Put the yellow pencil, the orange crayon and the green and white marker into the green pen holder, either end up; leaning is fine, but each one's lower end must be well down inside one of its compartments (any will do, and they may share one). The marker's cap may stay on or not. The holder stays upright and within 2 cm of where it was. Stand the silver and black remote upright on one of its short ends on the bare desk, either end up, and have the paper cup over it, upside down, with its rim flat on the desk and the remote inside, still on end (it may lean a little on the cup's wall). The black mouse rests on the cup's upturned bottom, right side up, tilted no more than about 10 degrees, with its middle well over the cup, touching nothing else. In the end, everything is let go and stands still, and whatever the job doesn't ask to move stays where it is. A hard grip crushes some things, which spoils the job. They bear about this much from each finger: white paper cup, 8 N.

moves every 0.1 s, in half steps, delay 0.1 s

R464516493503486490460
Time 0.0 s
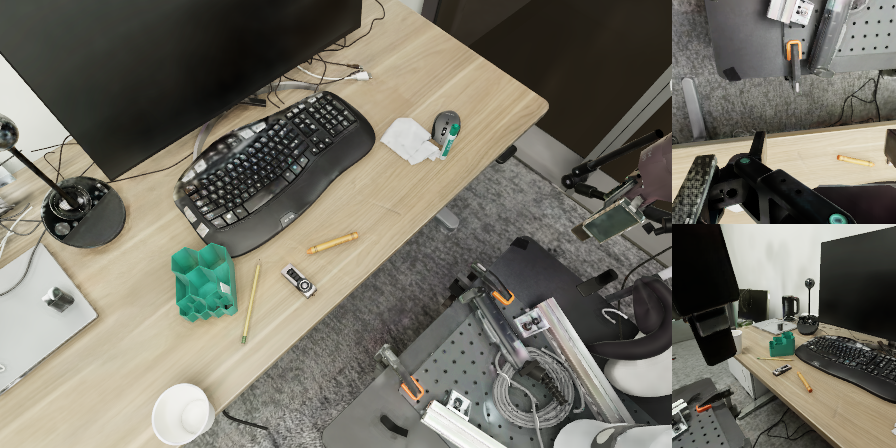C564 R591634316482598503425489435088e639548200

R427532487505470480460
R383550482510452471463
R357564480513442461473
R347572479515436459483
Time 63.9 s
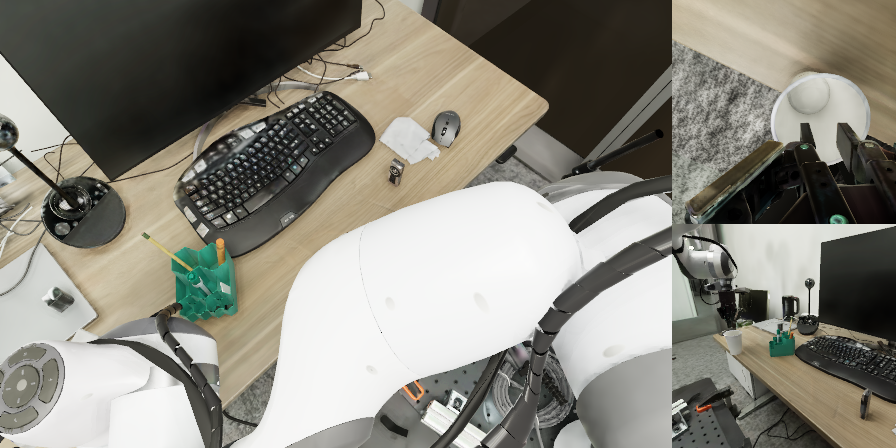C564 R439679256500600499533501594025e549566265

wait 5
R496506498
R496512498
R494516498
R494520498
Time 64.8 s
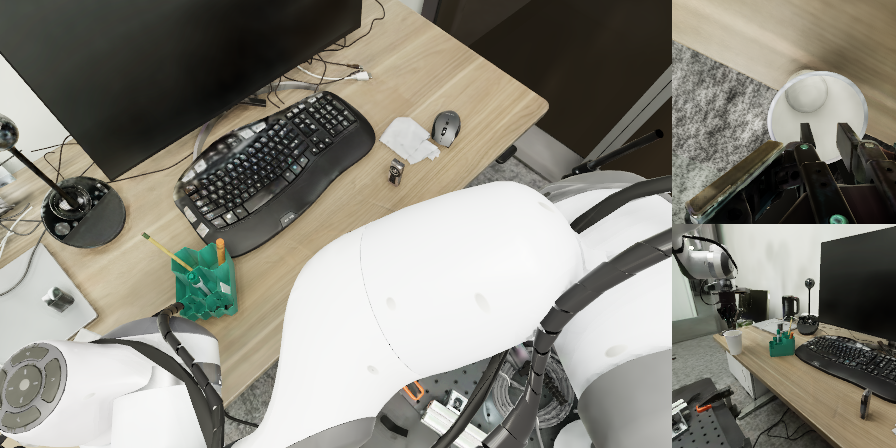C564 R440679256500600500533500594025e549566265

R490524497
R488524495e491522517
R486528495e491526519
R486532493
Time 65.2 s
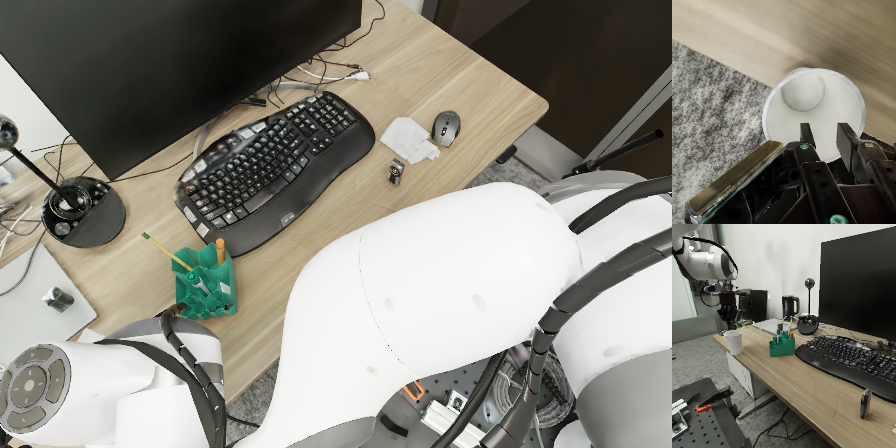C564 R441681257501600501533499594025e549567266

R487532491
R487532491496504504500
R485530491496504504500
R485528491496504506500
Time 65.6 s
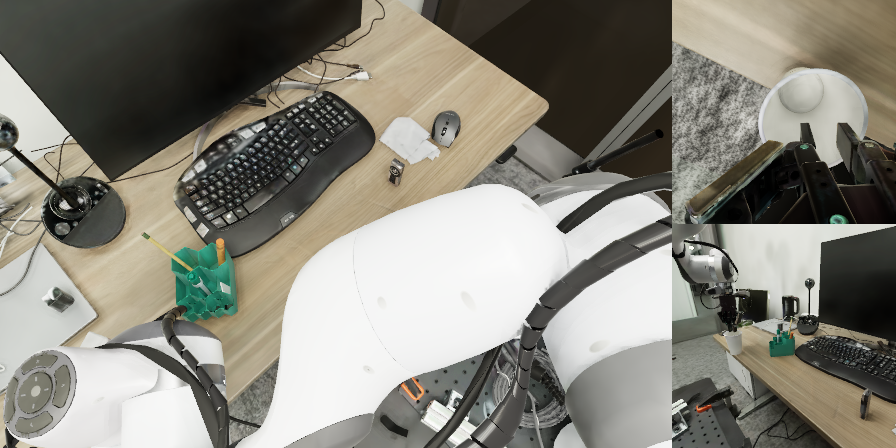C564 R442683257502600502532498595025e549568266

R485530491496504506500e492530527
R487532491496504506500e492530529
R487530489496504504500
R485526489494504504500
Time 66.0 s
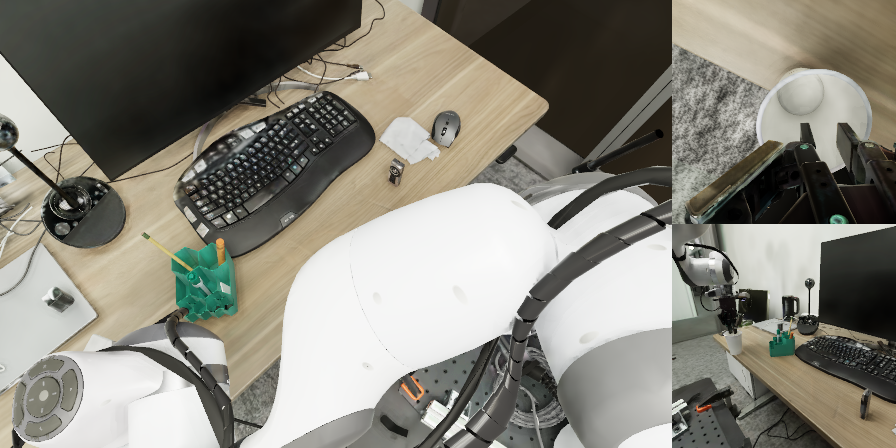C564 R442686257502600503532497595025e548569267

R483518489494504506500
R481512489494504506527
R481510491496504506527
R481510491496504506524
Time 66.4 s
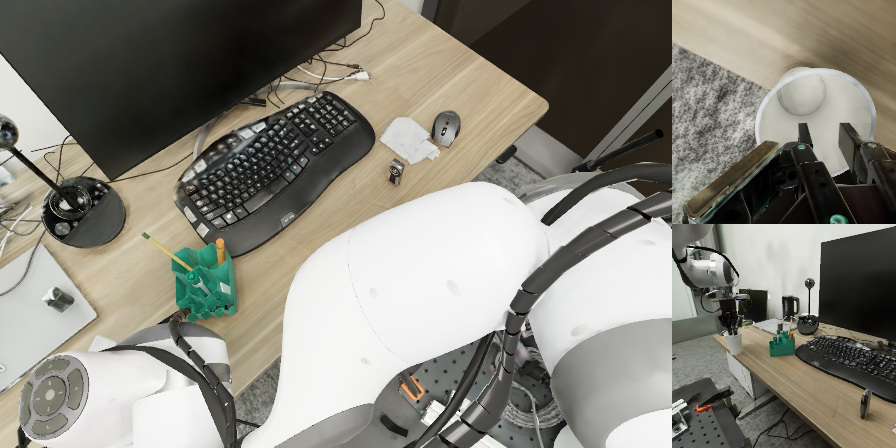C564 R442687257502600502532497595033e548570268

R485510491496504504514
R488514495
R490516497e495522518
R490516501e495520516
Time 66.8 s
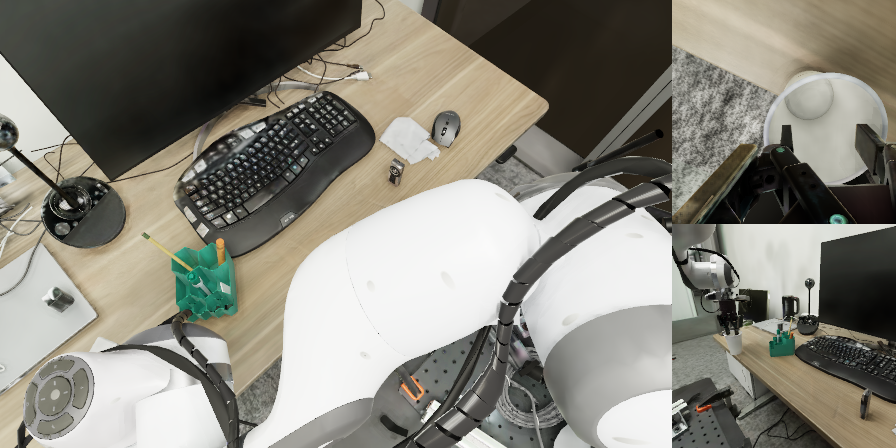C564 R441689256500600500534499594052e548572270

R492516501
R494516502
R494516502
R496520500
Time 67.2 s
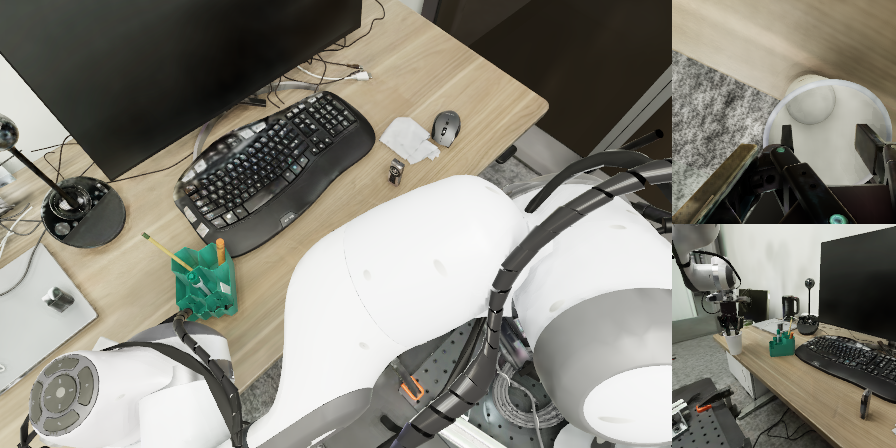C564 R440690256499600500534500594052e547573272

R496522500
R498526500
R500500500
hold
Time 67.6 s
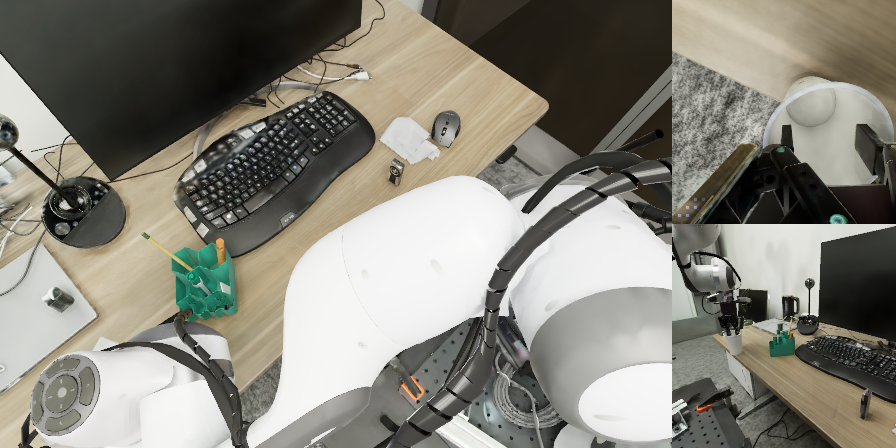C564 R440691256499600500534500594052e547574272

hold
hold
R500504500
R500508500
R500510500
R500514500
R500518500
R500522500
R500526500
R500528500
R500500500
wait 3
R500464500
R500428500
R511396515504506500500
R526376532510512501500
R557394574524532506500
R588422609535548511500
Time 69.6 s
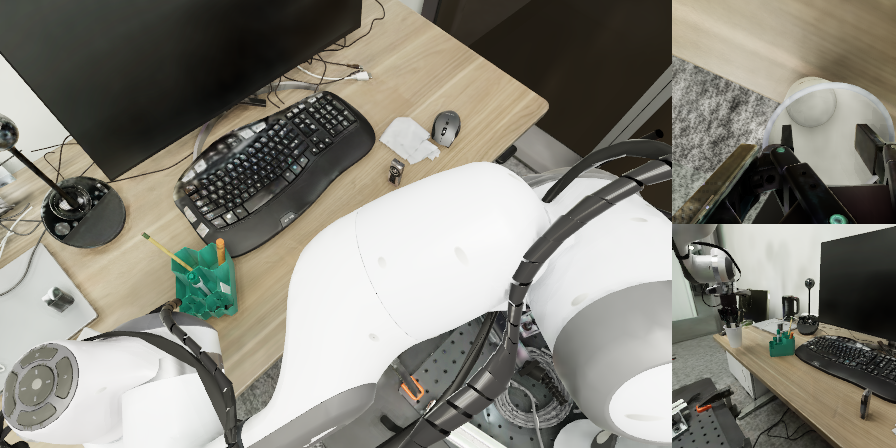C564 R438680258497600501538500593052e550570271

R615452631543562513500
R624470645551566518500
R628476648553568520500
R626474643553570522500
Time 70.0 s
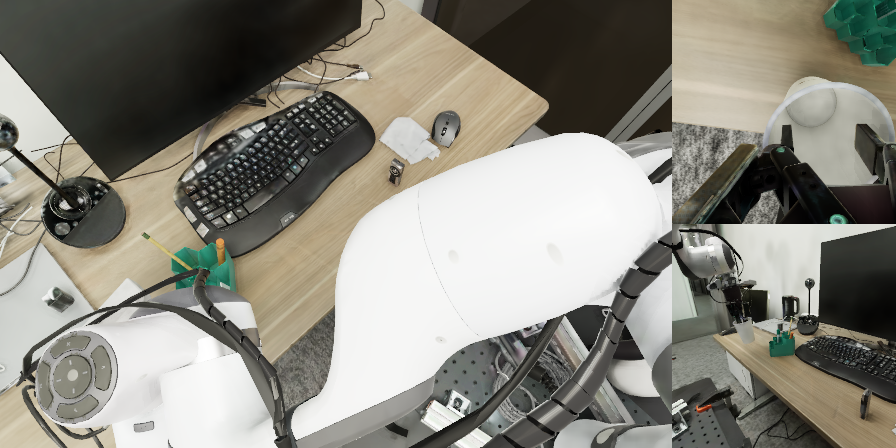C564 R448674276494598521563487576052e559559268

R620472639552570524500
R615472635550570524500
R611478630550568524500
R609486630550568524500
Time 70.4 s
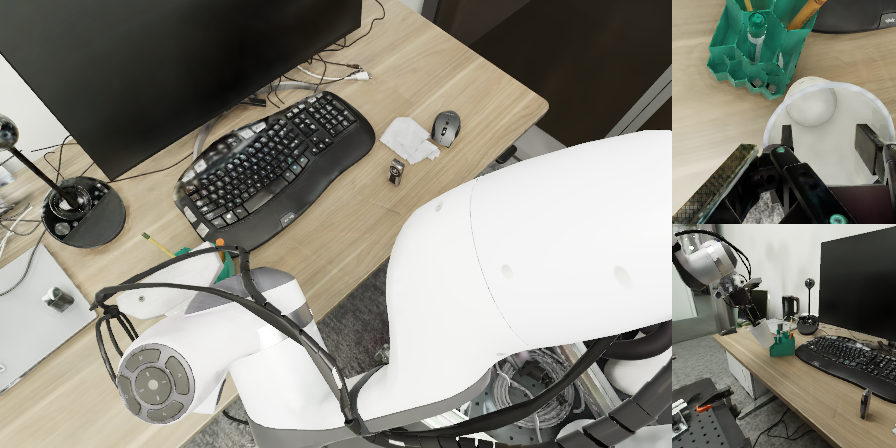C564 R462673298497589546587479545052e564552264

R609500630550570524500
R605512628550570524500
R599532623550570524500
R590554619551570522500
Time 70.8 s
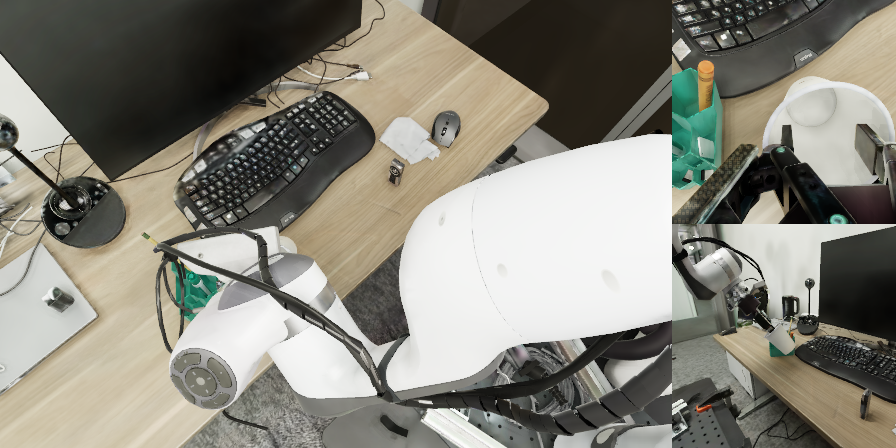C564 R477675317508575566598484507052e564552263

R578566608547564519500
R563570601545560519500
R533546573531540514500
R509522547522522508500
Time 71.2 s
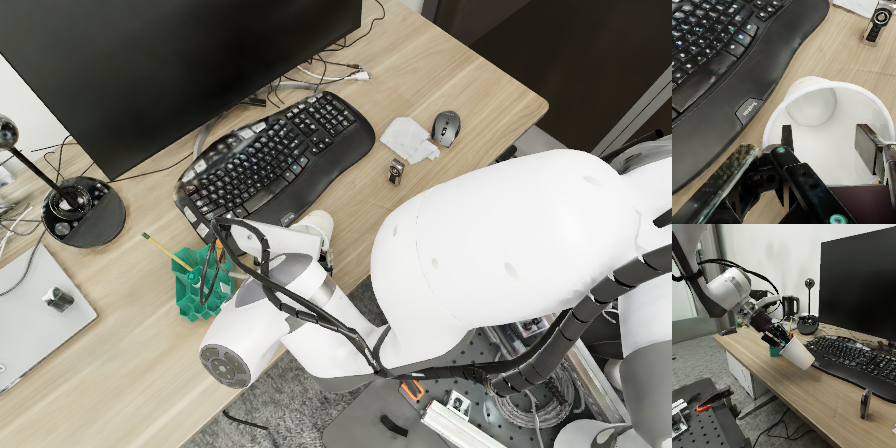C564 R490685332524562575596495473052e557559267

R494498526512510505500
R493482516510504503500
R495478512508502501500
R501480510508502501500
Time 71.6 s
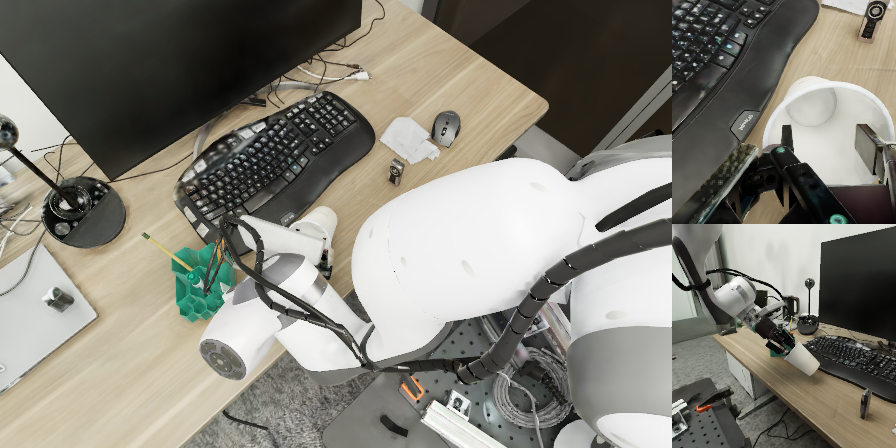C564 R490689335527559576594499467052e554563268

R501486508
R504490506
R504494504
R504496502
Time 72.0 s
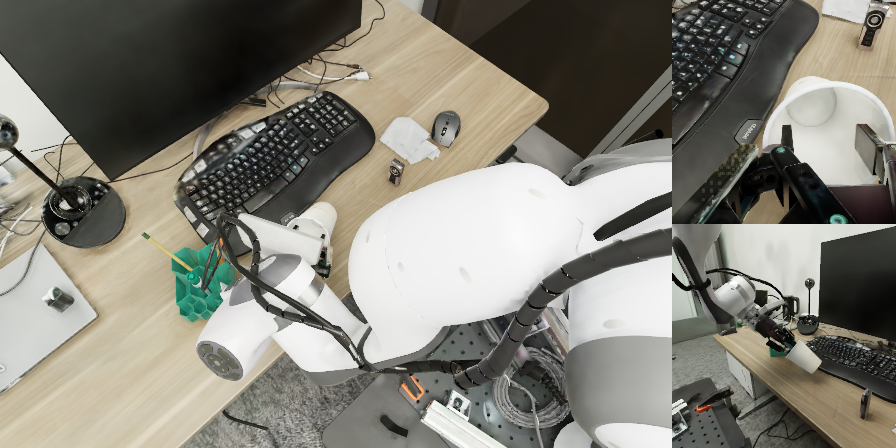C564 R490687337528557577594500466052e553563268

R502496500
R502496498
R502496498
R502498498
R502498496
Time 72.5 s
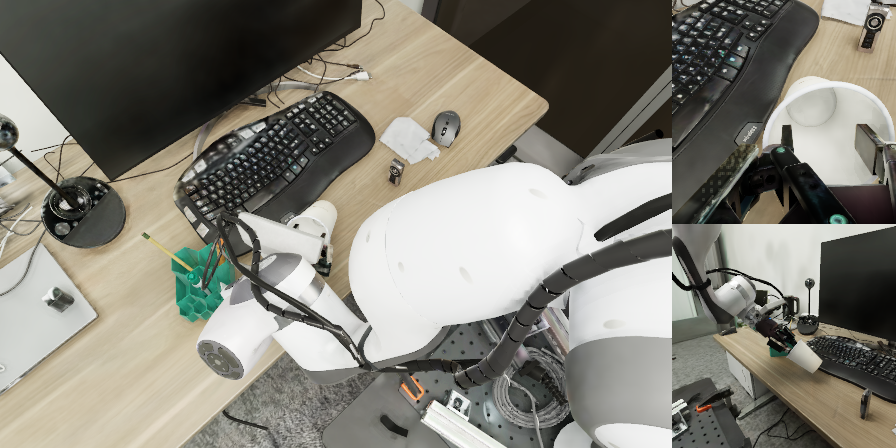C564 R490687337528556578594500466052e553563268

R502500496
R502500496
R504500496
R504500496
R504500498
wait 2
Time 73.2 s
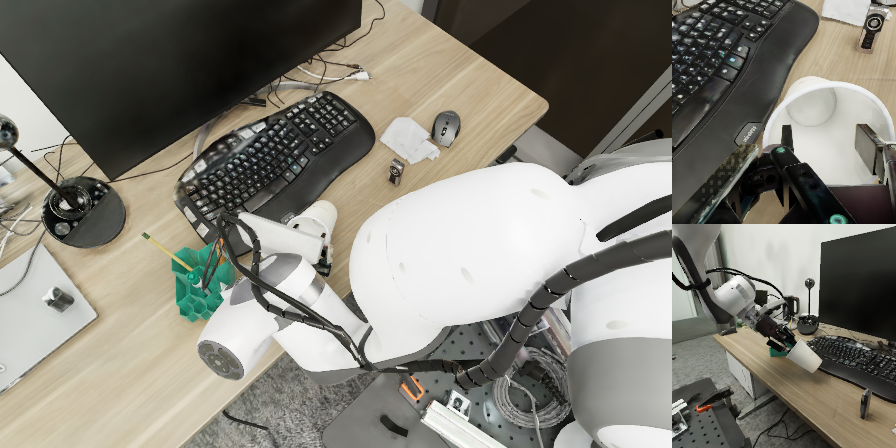C564 R490687337528556578594500466052e553563267

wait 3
R498512500
R498522500
R498532502
R496542502
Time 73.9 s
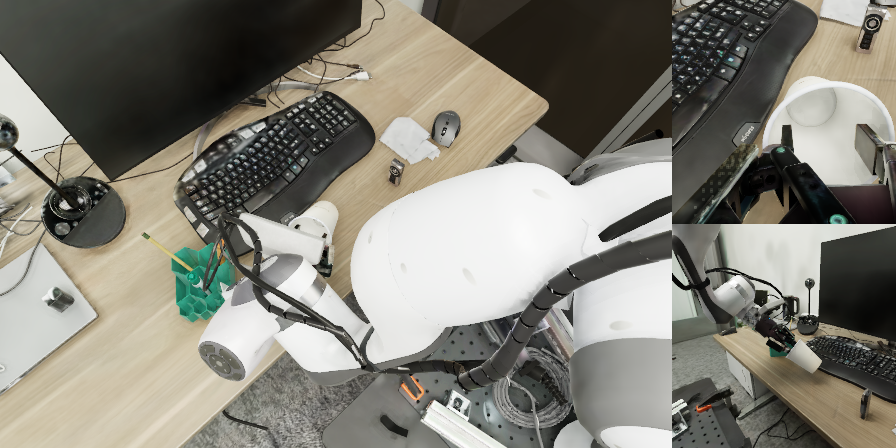C564 R491687337528556578594500466052e554563267

R494550504
R490556505
R487548507
R485536509
